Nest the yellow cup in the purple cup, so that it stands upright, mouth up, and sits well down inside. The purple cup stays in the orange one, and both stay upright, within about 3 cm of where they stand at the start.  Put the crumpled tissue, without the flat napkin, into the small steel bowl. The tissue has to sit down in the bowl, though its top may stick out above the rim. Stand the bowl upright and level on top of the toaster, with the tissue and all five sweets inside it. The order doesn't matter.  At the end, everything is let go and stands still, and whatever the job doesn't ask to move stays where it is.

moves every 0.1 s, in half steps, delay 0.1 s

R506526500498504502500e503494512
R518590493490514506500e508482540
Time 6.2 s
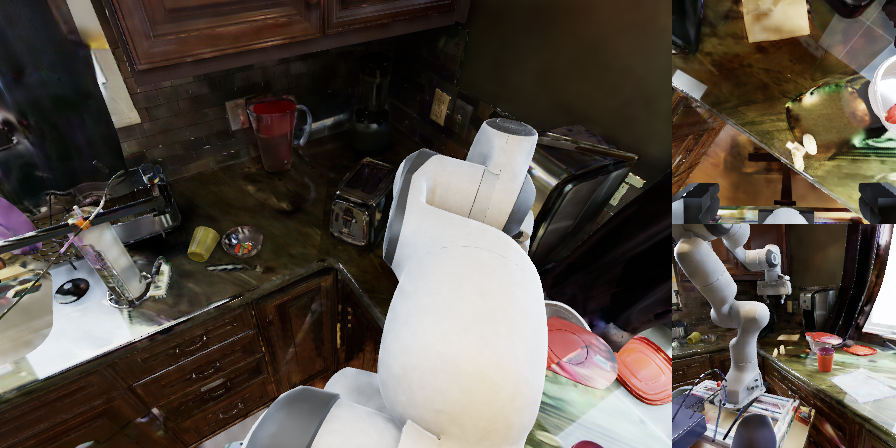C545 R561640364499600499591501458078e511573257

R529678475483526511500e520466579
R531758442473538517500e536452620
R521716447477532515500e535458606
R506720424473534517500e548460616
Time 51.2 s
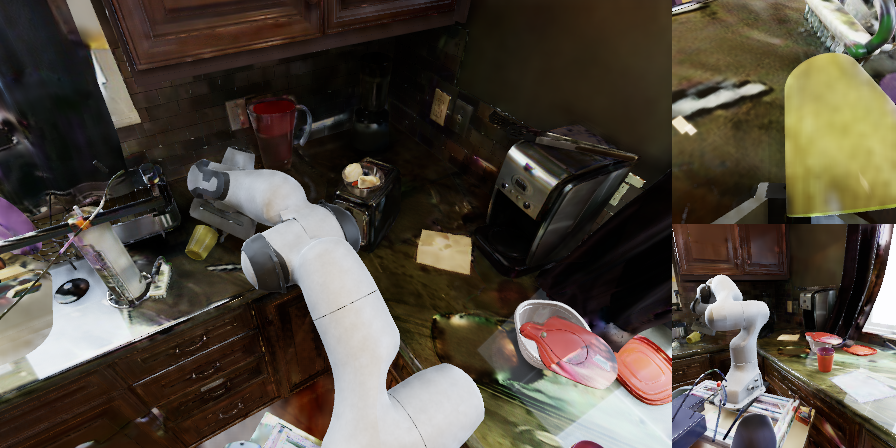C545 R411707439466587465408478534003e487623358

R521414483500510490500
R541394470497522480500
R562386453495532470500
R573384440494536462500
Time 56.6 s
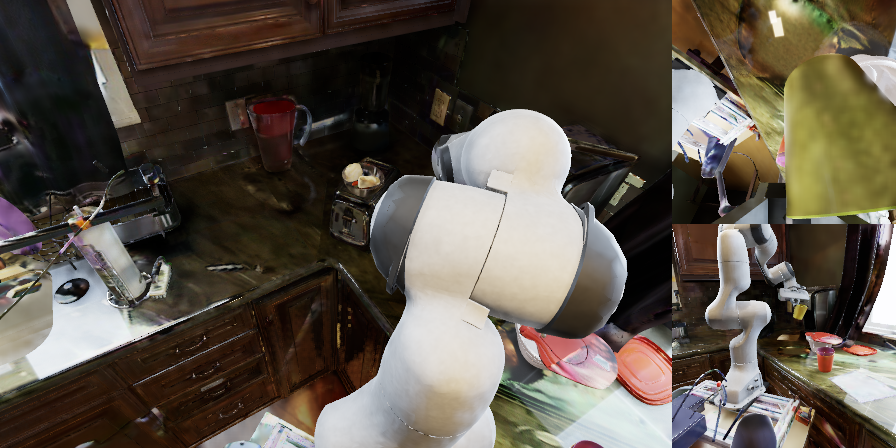C545 R597646362512568428595513528003e536566305

R576570200482566467500e518494377
R543562264487550475500e509496395
R510568257489550479500e501498388
R482566283489544479500e491500392
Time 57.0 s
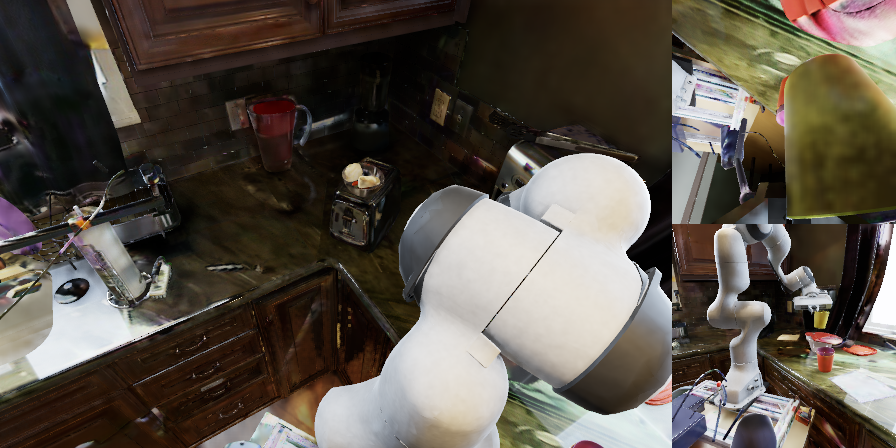C545 R613652327498558418600499497003e540565296

R467564305489538479500e485502401
R461556356495526486500e482504417
R462544424504512492500e483502437
R471530475508500496500
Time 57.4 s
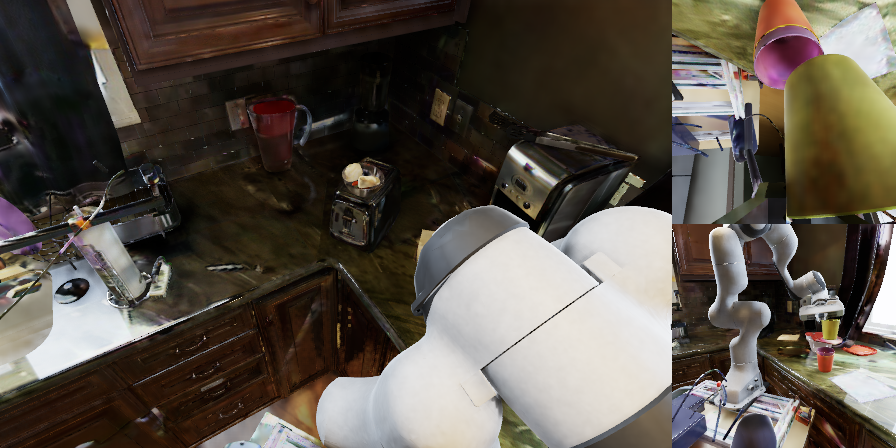C545 R613658295484549415596488474003e540565286

R478522501508494498500
R480520507508494498500
R480522507508494498500
R480522505508494498500
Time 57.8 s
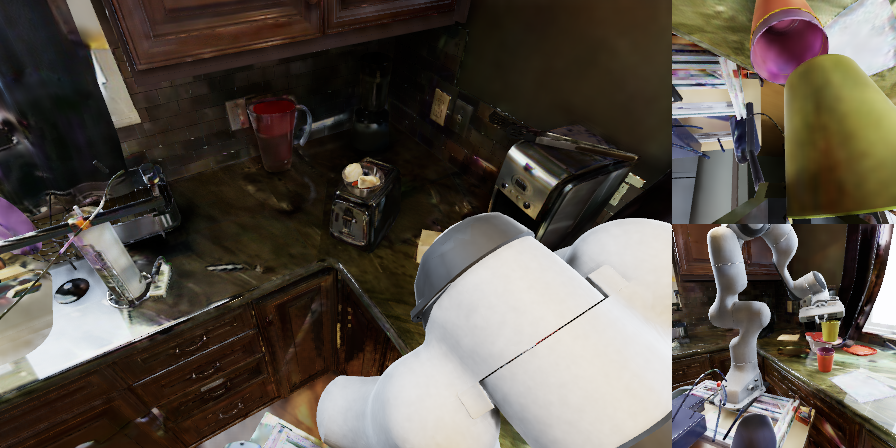C545 R612659291482550415595486472003e539565283

R482518503508494500500
R486512501506496500500
R492506498
hold
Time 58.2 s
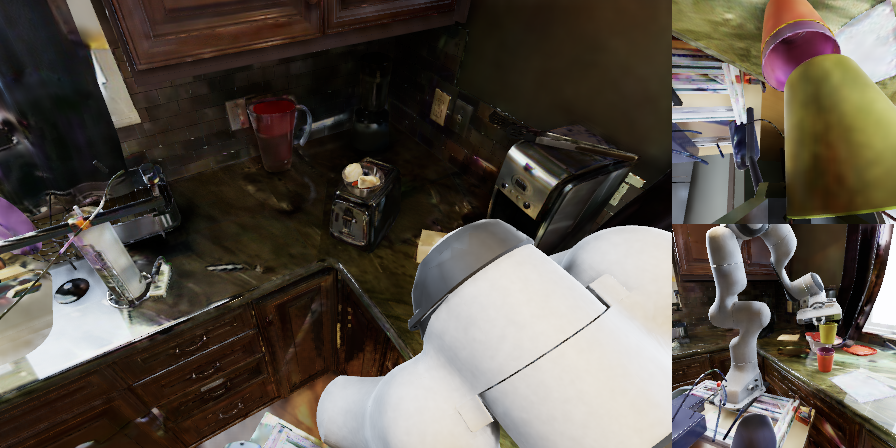C545 R609662292485552416596486474003e538565281

hold
R504498498
R504500498
R504500498
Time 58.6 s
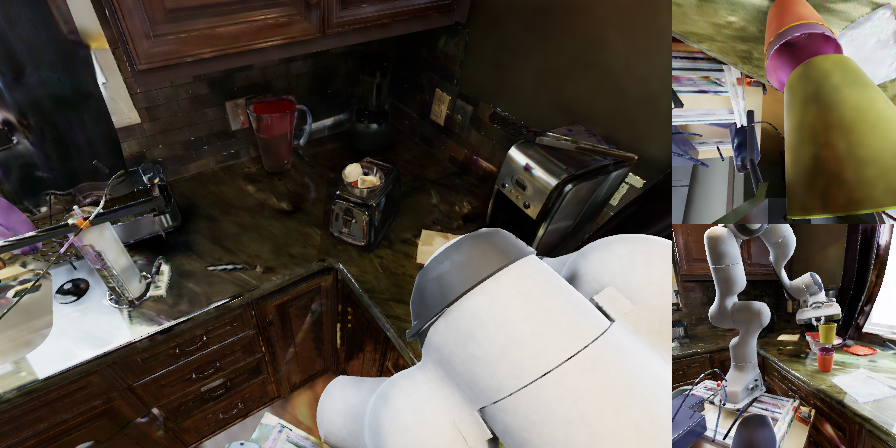C545 R609662292485553417596486474003e538566279

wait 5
R496520490502500504500
R487542481508500506500
R487566479506500506500
R487580481504500506500
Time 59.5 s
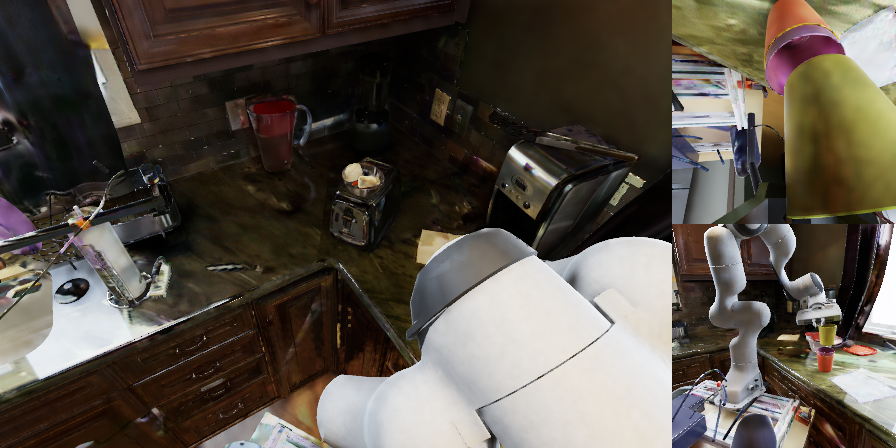C545 R609663291485555418596487474003e538566278

R491564486
R496558492
R500550498
R500548500
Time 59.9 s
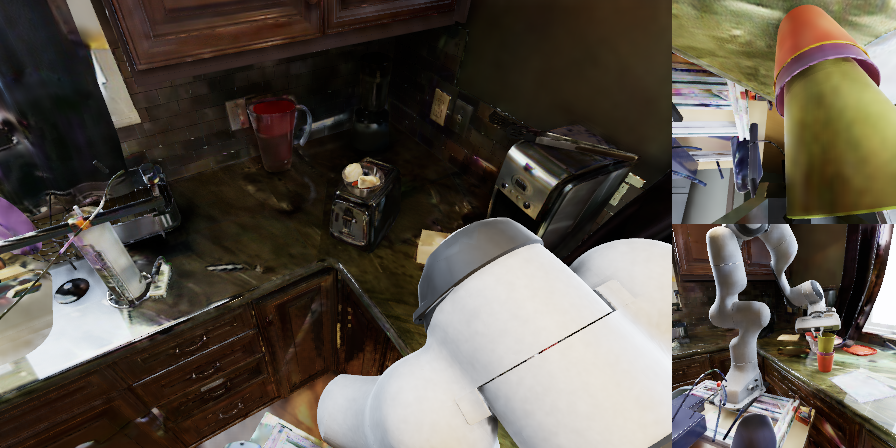C545 R607673289484557420596490474003e539565281

R498542500
R496538500
R494532502
R494528504
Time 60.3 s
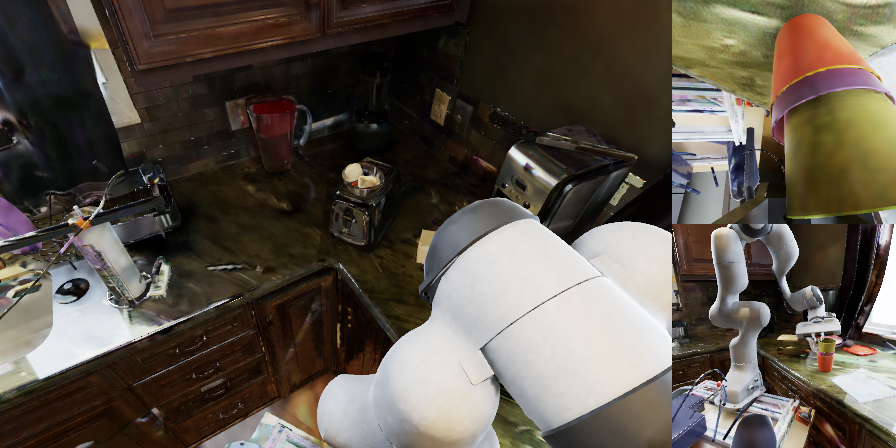C545 R608679289486556419596490476003e542565288

R492526504500506500500
R492526506500506500500
R490526506500508500500
R490520506500508502500
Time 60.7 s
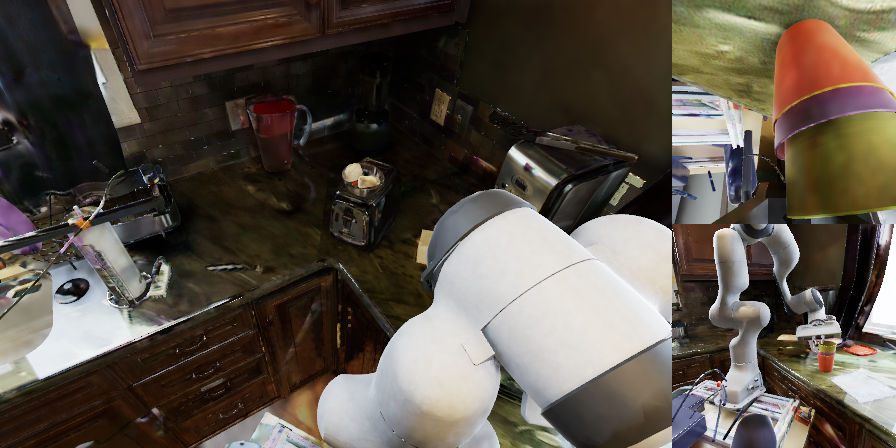C545 R608683288487556418597489477003e543566292

R490514506500508502500
R490510506500508502500
R490508508500508502500
R490506508502508502500
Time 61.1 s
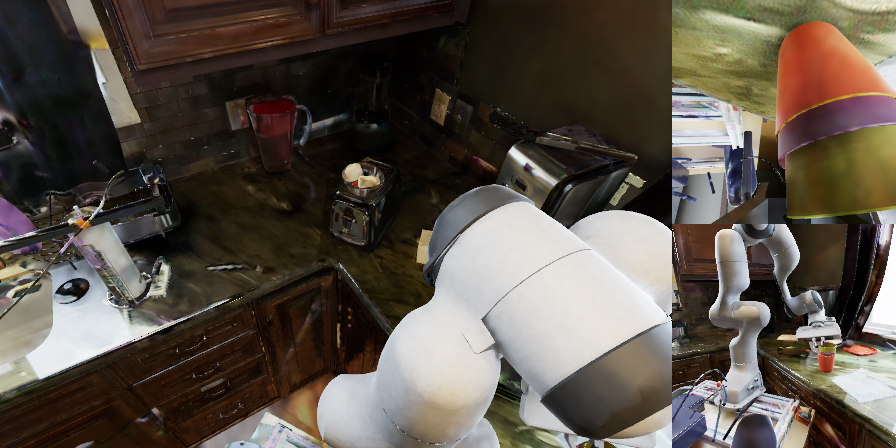C545 R608684288486555418597489477003e544566294

R490506508502508502500
R494504508
R498502506
R502500504
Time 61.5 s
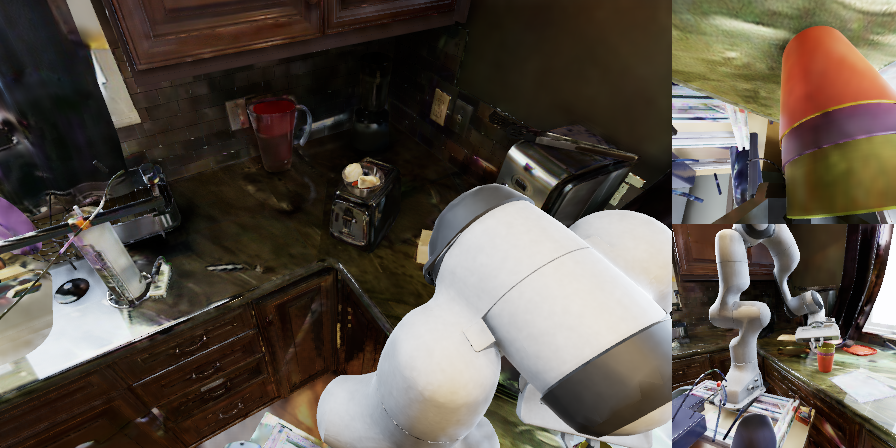C545 R607685289483556419596490474003e544566295

R504498502
R504498502
hold
hold
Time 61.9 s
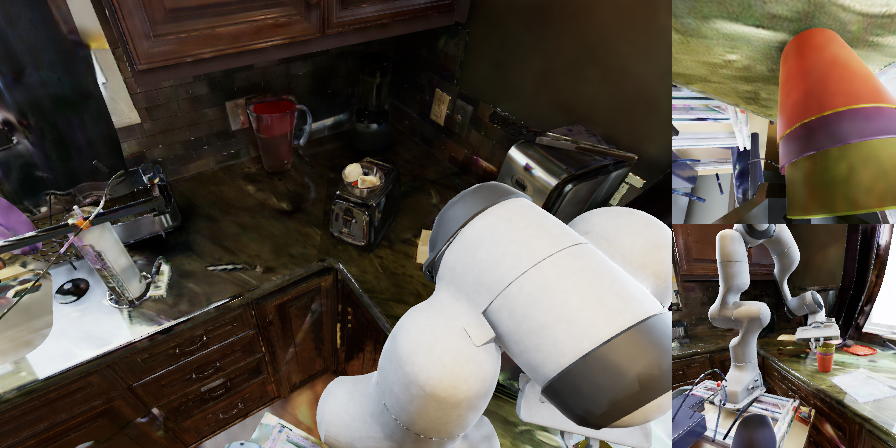C545 R607685289483556419596490473003e544566296

hold
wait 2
R500500500500500500520
R500500500500500500520
R500500500500500500512
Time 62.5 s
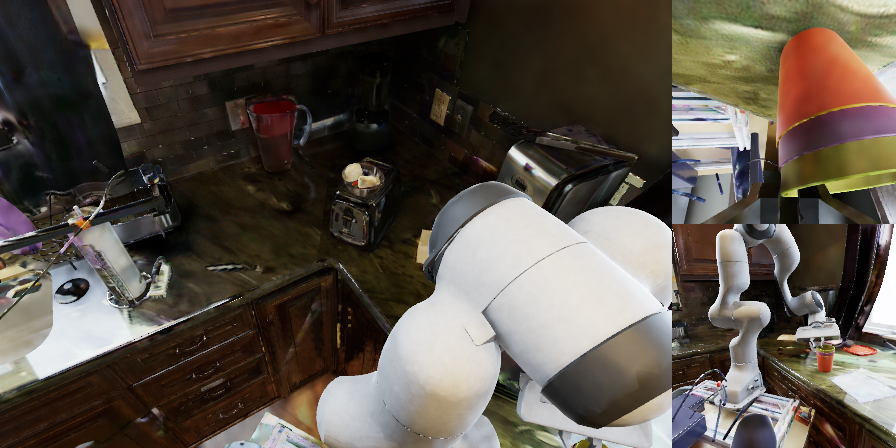C545 R607685289483556419596490473017e544566296

hold
hold
hold
hold
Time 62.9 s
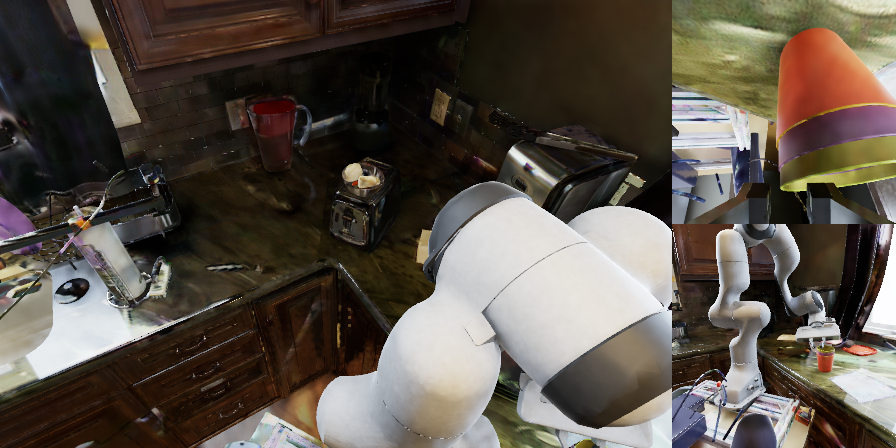C545 R607685289483556419596490473020e544566296

hold
R500472500
R500444502
R503408526500498500540
R506384552504498500540
R507380568508496500540
R507386568510496502521
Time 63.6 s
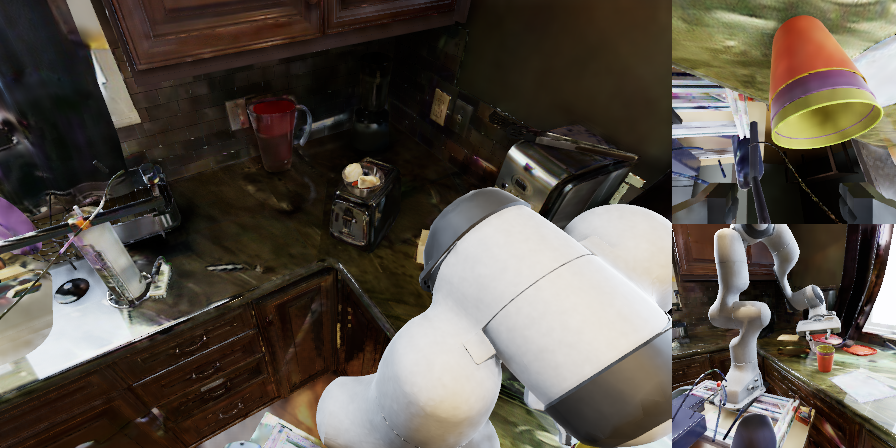C545 R609674293483553417595488473063e543566292

R502422544508498502509
R497454518506498504500
R494478500504500504500
R490488492
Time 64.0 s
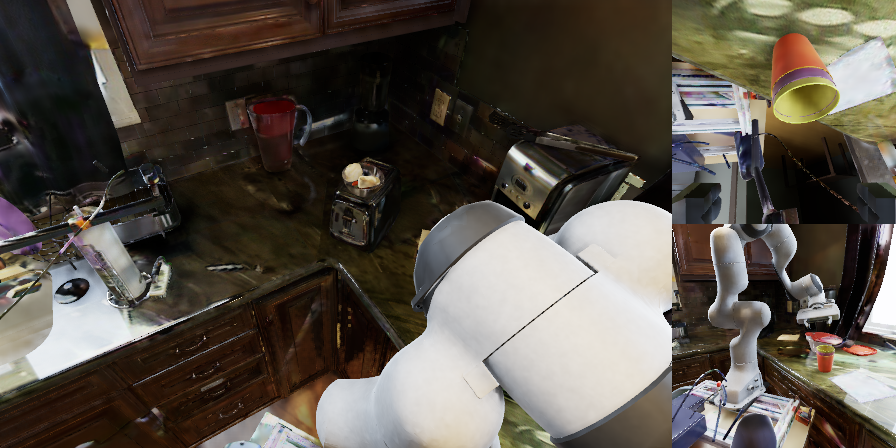C545 R611664301484555418595487473076e541565288

R490488490
R492488490
R492490492
R494492494
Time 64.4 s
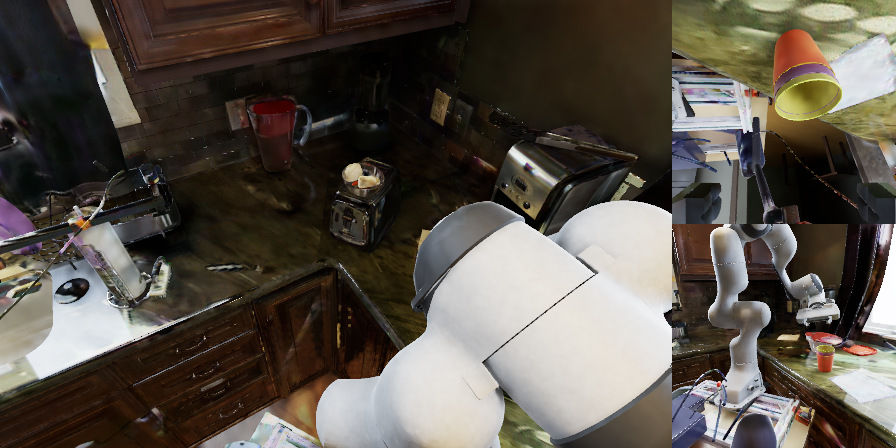C545 R610663301483554418596488473076e540565287

R496494496
R498498496
R498502496
R498504496
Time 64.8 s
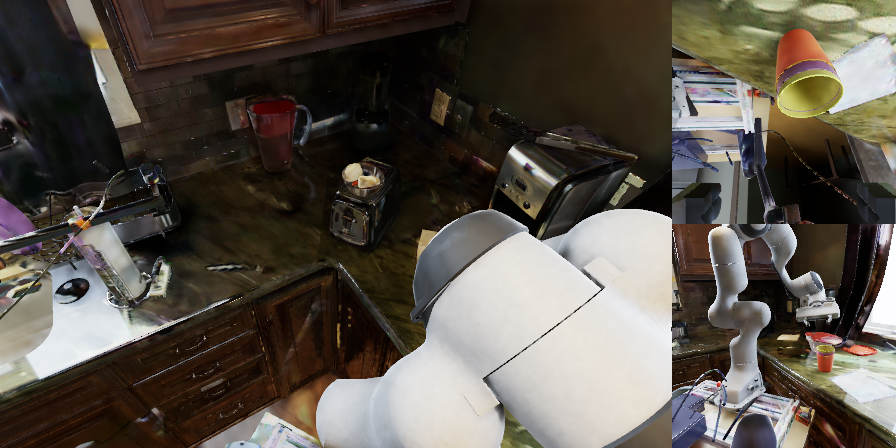C545 R610662300483556419596490472076e540565284

R498504498
hold
hold
R504502500
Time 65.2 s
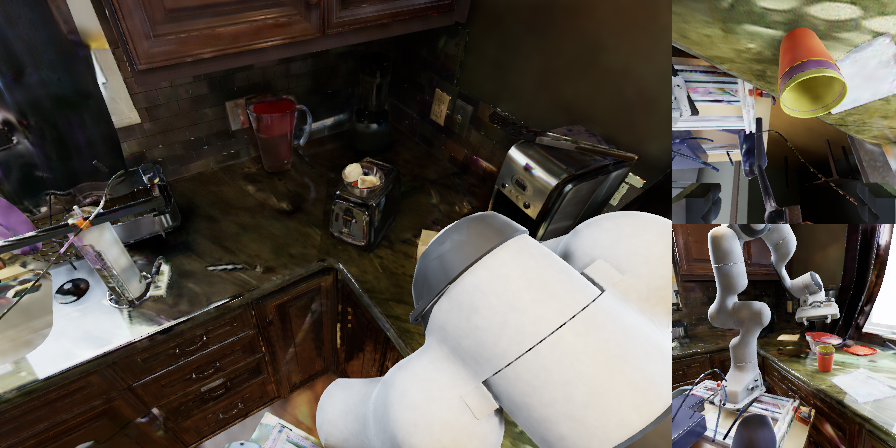C545 R609662300483556419596490472076e540565284

R506500500
R506500500
R506500500
R506500500
R506500500
R506500500
R506500500
R506500500
R504502500
R504502500
hold
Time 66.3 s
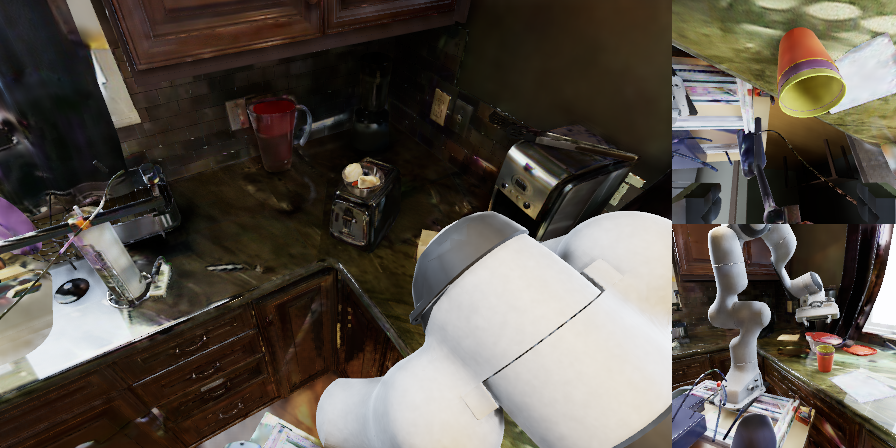C545 R609662300483556419596490473076e539565284

hold
hold
hold
hold
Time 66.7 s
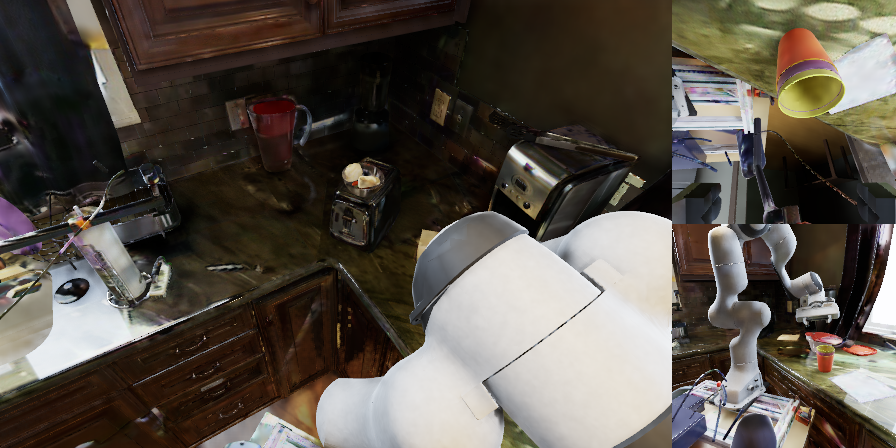C545 R609662300483556419596490473076e539565284

done
